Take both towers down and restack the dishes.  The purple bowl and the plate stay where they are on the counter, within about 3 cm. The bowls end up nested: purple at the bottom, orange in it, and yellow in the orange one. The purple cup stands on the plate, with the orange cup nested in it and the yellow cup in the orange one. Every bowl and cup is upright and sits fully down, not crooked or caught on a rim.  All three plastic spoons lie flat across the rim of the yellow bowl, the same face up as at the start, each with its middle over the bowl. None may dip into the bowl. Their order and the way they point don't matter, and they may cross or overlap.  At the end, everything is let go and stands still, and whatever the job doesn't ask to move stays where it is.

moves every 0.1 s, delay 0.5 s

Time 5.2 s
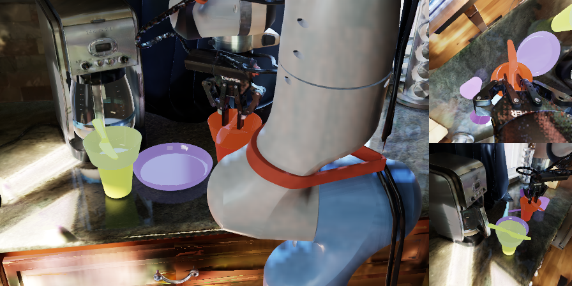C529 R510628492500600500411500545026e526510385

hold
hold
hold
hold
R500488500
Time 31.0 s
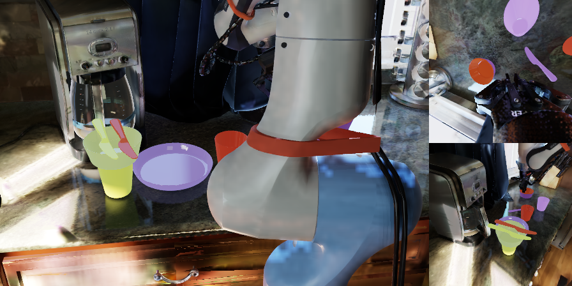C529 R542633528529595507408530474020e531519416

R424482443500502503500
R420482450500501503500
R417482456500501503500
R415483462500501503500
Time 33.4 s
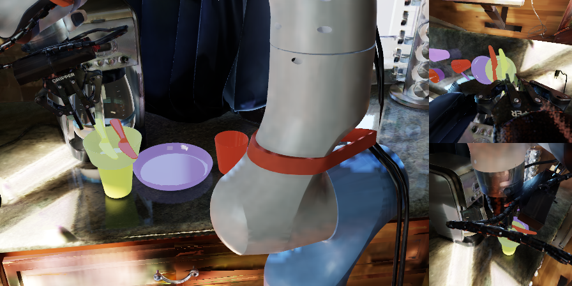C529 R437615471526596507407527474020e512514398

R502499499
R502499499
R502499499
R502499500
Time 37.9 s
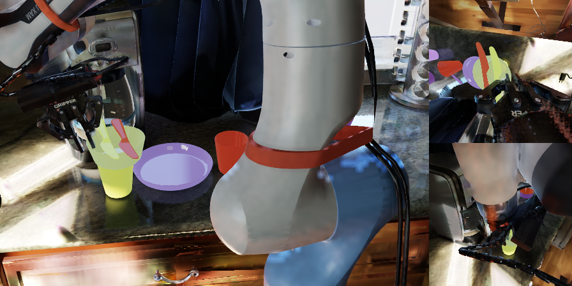C529 R435629472525597506407526474020e509517404

hold
hold
hold
hold
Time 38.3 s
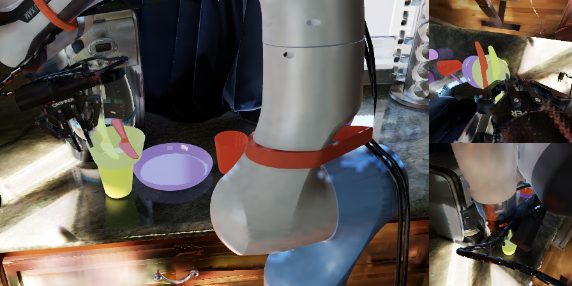C529 R434628472524597507407525474020e509517404

hold
R501491499
R501483499
R502472500
R503465499
R506465497
R508468495
R507479493
R506488493498498502500
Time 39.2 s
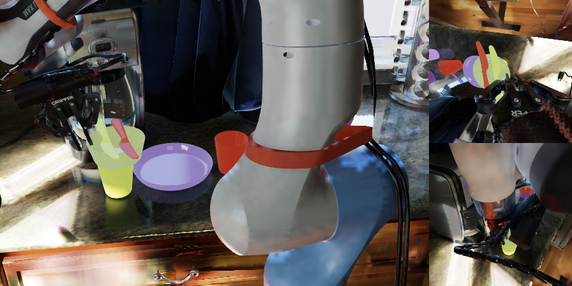C529 R434627472525597506407526475020e509517404

R505494493497498502500
R504497493497498502500
R505498493497498501500
R505498493497498501500
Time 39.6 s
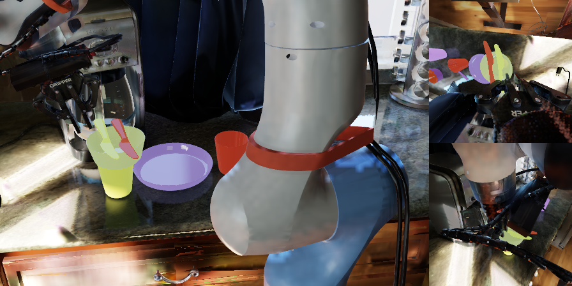C529 R435618474526596508407527477020e510516402

R505498494498498501500
R505498496
R504499497
R502500499
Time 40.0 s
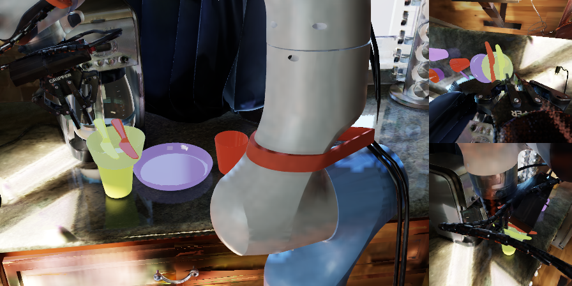C529 R435616474526596508407527477020e511515401

R500501499
hold
R498501501
R497501502
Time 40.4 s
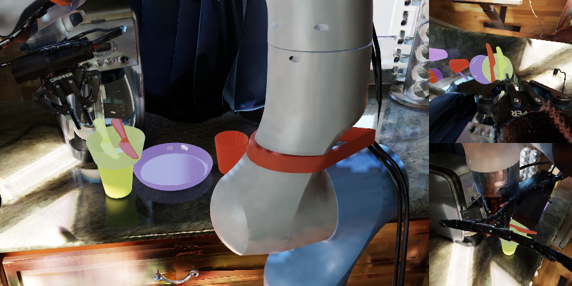C529 R436616472525597506407526475020e511515400

R497501502
R497501502
R498501501
R498501501
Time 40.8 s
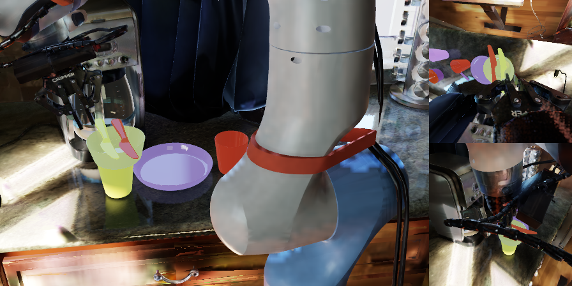C529 R437616472525597506407526474020e512514399

hold
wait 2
R499508500
R499515500
R499521501
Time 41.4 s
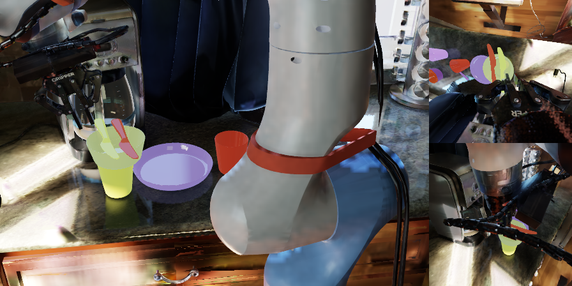C529 R436616472525597507407526474020e512514399

R500525501
R500522503
R500519504
R500515504
R500513505
R501513505503502499500
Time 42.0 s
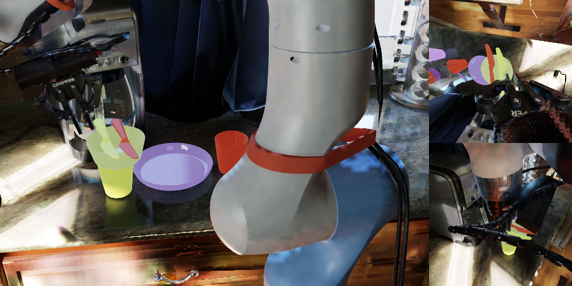C529 R436619471524597506407525474020e511514399

R501513505503502498500
R501510505503502498500
R501507506503502498500
R500504506503502499500
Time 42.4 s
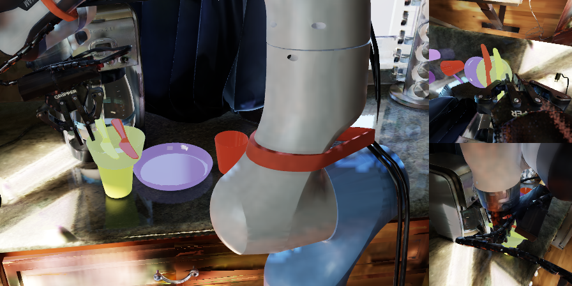C529 R436625471523597505407524473020e511515401

R500502506503502499500
R501501505503502498500
R501502504
R500501503
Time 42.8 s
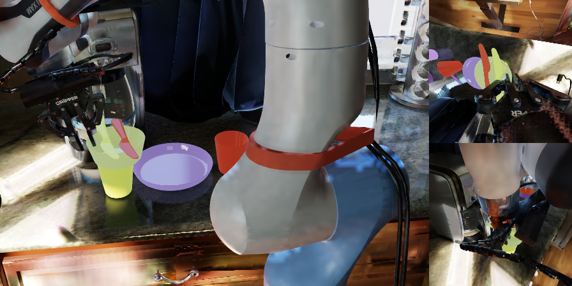C529 R436628471523597504407524472020e510516402

R499501501
R498500500
R498499500
R498498501
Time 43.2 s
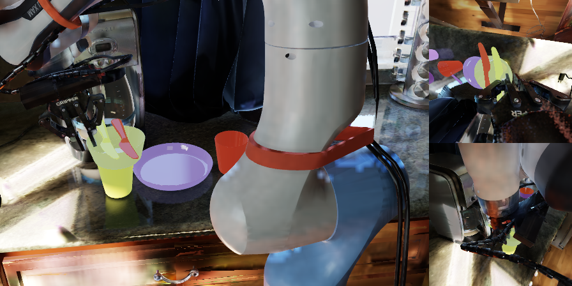C529 R436628472524597506407525474020e510516403

R499498501
R499498501
hold
hold
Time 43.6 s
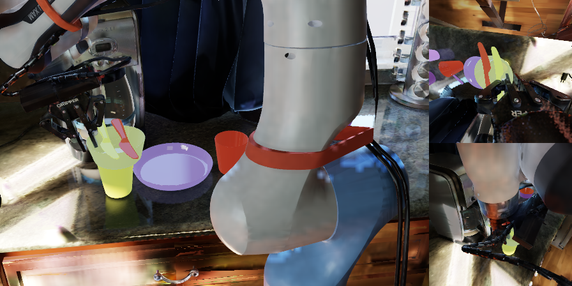C529 R437629472525597507407526475020e510516403

hold
hold
hold
hold
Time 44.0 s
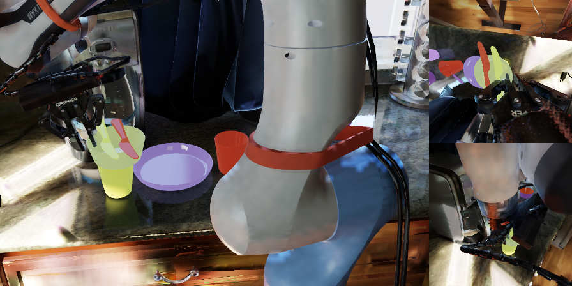C529 R436628472525597507407526475020e510516403

R501500499499500500479
R501500500499500500479
R501500500500500500482
R500500500500500500493
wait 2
